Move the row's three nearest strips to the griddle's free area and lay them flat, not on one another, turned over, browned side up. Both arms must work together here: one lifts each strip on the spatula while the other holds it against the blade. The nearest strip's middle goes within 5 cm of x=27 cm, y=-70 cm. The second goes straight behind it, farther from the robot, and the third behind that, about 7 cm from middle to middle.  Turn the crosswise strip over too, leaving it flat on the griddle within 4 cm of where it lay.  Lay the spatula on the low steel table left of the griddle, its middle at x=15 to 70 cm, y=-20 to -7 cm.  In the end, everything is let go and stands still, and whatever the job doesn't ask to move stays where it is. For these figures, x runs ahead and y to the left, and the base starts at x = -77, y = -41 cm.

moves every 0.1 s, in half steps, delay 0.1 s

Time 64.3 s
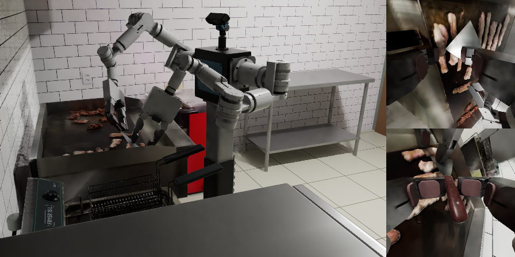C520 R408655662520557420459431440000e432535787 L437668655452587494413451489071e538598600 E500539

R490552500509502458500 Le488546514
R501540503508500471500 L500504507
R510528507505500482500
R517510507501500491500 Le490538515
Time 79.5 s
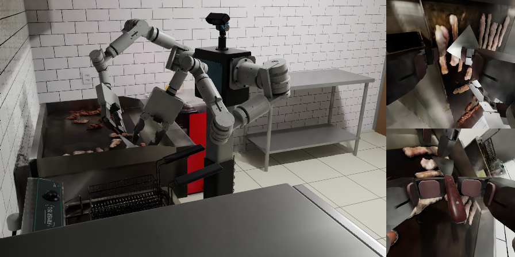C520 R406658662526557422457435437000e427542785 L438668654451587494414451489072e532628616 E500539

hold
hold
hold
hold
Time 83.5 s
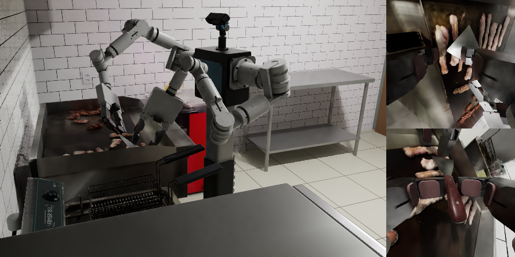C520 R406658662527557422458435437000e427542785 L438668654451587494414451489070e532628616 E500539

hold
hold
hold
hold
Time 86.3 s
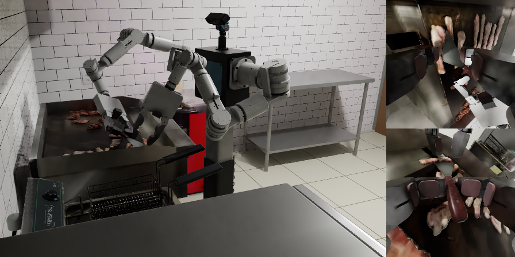C520 R415666667543553427437460434000e419555783 L438662654452587495413451489070e529627620 E500539

hold
hold
hold
hold
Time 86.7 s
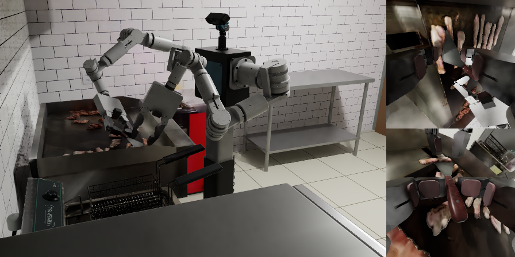C520 R415666667543552426437460434000e419555783 L438661654451587495413451489072e529627620 E500539

hold
hold
hold
hold
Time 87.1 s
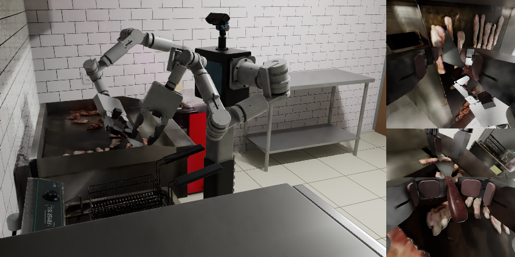C520 R415666667543552426437460434000e419555783 L438661654451587495413451489071e528627620 E500539

hold
hold
hold
hold
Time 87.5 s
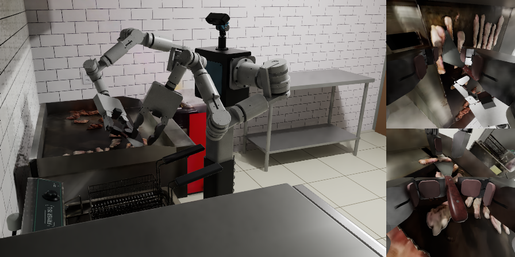C520 R415666667543552426437460434000e419555783 L438661654451587495413451489070e528627620 E500539

hold
hold
hold
hold
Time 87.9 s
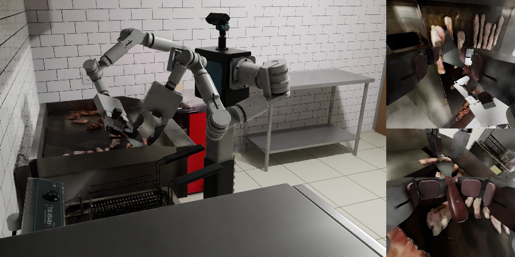C520 R415666667543552426437460434000e419555783 L438661654451587495413451489069e528627620 E500539

hold
hold
hold
hold
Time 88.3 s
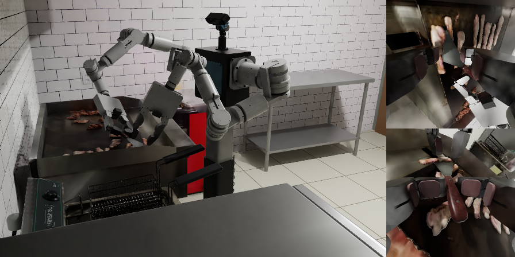C520 R415666667543552426437460434000e419555783 L438661654451587495413451489070e528627620 E500539

hold
hold
hold
hold
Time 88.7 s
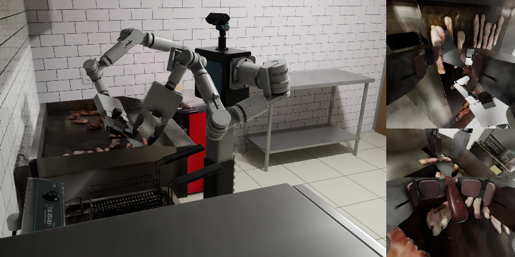C520 R415666667543552426437460434000e419555783 L438661654451587495413451489072e528627620 E500539

hold
hold
hold
hold
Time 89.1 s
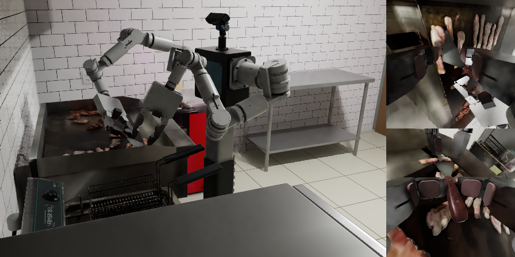C520 R415666667543552426437460434000e419555783 L438661654451587495413451489070e528627620 E500539

hold
hold
hold
hold
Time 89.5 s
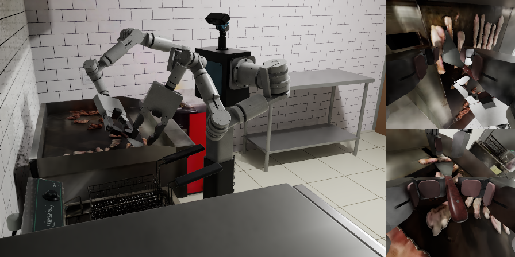C520 R415666667543552426437460434000e419555783 L438661654451587495413451489069e528627620 E500539

hold
hold
hold
hold
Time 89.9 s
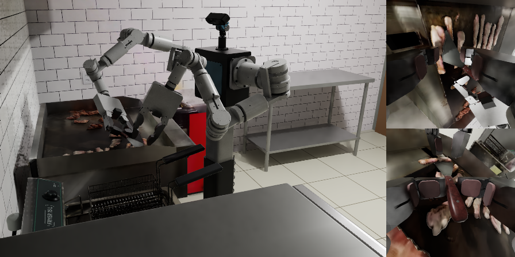C520 R415666667543552426437460434000e419555783 L438661654451587495413451489070e528627620 E500539

hold
hold
hold
hold
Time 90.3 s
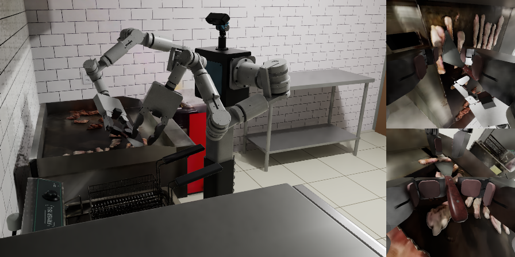C520 R415666667543552426437460434000e419555783 L438661654451587495413451489072e528627620 E500539

hold
hold
hold
hold
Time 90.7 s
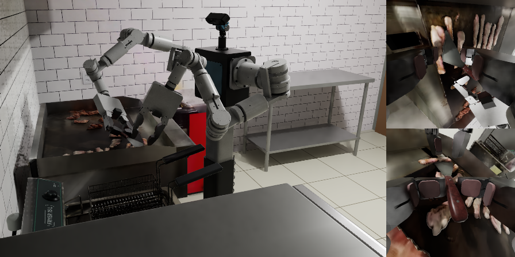C520 R415666667543552426437460434000e419555783 L438661654451587495413451489071e528627620 E500539

hold
hold
hold
hold
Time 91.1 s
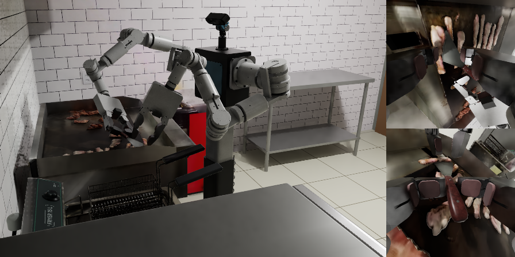C520 R415666667543552426437460434000e419555783 L438661654451587495413451489069e528627620 E500539

hold
hold
hold
hold
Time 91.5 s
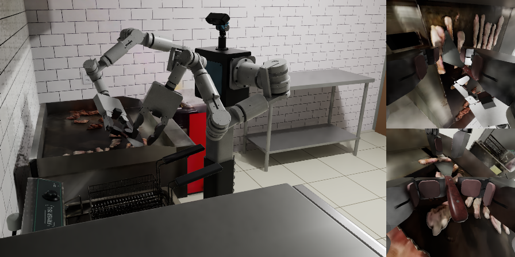C520 R415666667543552426437460434000e419555783 L438661654451587495413451489070e528627620 E500539

hold
hold
R497510498497496493500 L512502501
R495518494492492487500 L521504502497500501500
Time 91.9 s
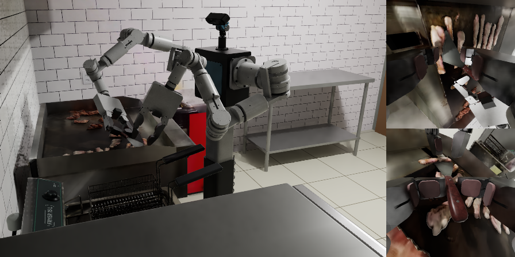C520 R415665666544551426437459434000e418556783 L438661654452587495413451489071e529627620 E500539

R493516495496494492500 L511520502
R498508499 L500536500
R495496504501502498500 L494520505
R491494513 L490500510
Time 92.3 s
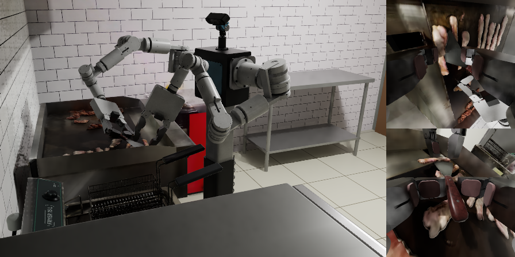C520 R415668666549548427437461433000e414564782 L440666654452587494413451489071e530630621 E500539

R487492523502504497500 L482490519499504502500
R481492531503506495500 L476488527501506503500
R475490543501506496500 L472486537499508504500
R472490551499508497500 L469486542499508504500
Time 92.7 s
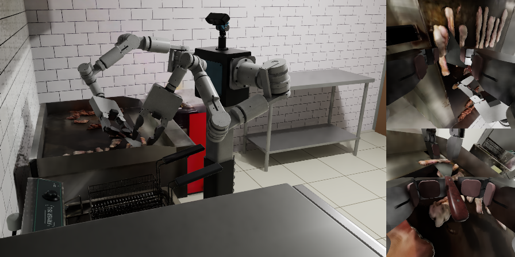C520 R412666671548548426434464434000e413561786 L436664659450587495414450492070e528629623 E500539

R465490561501512498500 L464486553500508507500
R464488567500512500500 L460486558500508507500
R458486578498514499500 L456488567500510507500
R454488588498516499500 L452488574499512509500e485474511
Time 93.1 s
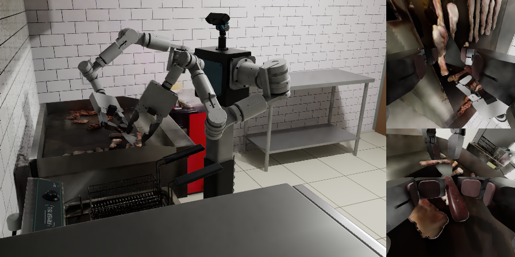C520 R405664685542547423429464439000e410555796 L428661670446584499416446497071e525627627 E500539

R451490595498518499500 L448488579499514512500e485472507
R450488597498518499500 L445488576499514512500
R450490597500518500500 L446490579500512510500
R450492597500518500500 L447492585500514510500
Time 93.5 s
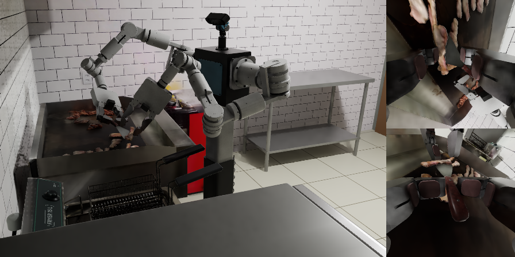C520 R396662705533546418422464449000e408548811 L417659687439579505421439505069e522623630 E500539

R452494598497518501500 L448494583500514510500e486470510
R452496598497518501500 L445494584502514511500e488464504
R452496598498520499500 L444492578499516512500
R455496598500518500500 L448496579500516510500
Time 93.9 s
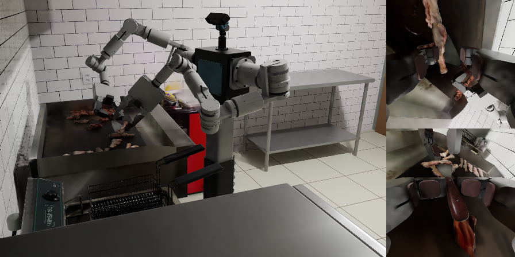C520 R386661726521545413416463460000e407543827 L404657706434574513427433513070e518618634 E500539

R457496591500516500500 L451498578503514509500
R459496584500516500500 L453500572503514509500e489472509
R466498574501514503500 L460504562503512507500e489462502
R469498566501512503500 L462502549501510506500
